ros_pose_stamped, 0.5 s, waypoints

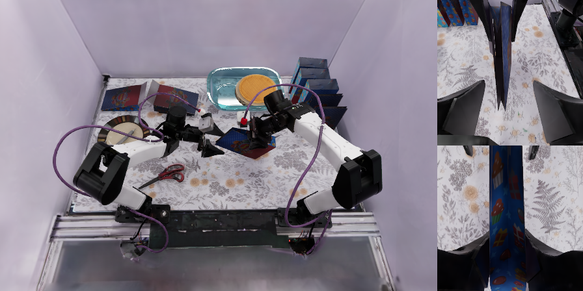R 240 -91 164, 2 67 -74, 100 1 4, 37. L 228 12 170, -2 -98 -17, -100 2 -1, 73. Camera -220 27 942, 49 0 -87, 2 -100 1
right_pose: {position: {x: 0.2404, y: -0.0908, z: 0.1639}, orientation: {x: -0.651, y: -0.668, z: -0.265, w: 0.245}}
right_gripper: {position: 0.0373}
left_pose: {position: {x: 0.2284, y: 0.0121, z: 0.1696}, orientation: {x: 0.535, y: -0.548, z: 0.453, w: 0.457}}
left_gripper: {position: 0.0726}

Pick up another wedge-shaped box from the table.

right_pose: {position: {x: 0.2407, y: -0.0912, z: 0.1636}, orientation: {x: -0.651, y: -0.668, z: -0.265, w: 0.244}}
right_gripper: {position: 0.0000}
left_pose: {position: {x: 0.2409, y: -0.0183, z: 0.1748}, orientation: {x: 0.535, y: -0.542, z: 0.475, w: 0.441}}
left_gripper: {position: 0.0719}
